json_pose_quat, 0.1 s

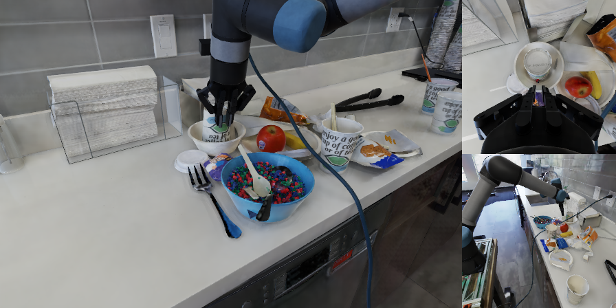R 710 350 113, 25 -6 -97, -26 -97 -1, 15. Camera 194 658 361, 73 -47 -50, -54 -84 0
{"arm": {"position": [0.710, 0.350, 0.113], "rotation": [0.013, 0.983, -0.129, 0.128], "gripper": 0.015}}

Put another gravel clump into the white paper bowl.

{"arm": {"position": [0.709, 0.351, 0.115], "rotation": [0.014, 0.983, -0.129, 0.128]}}
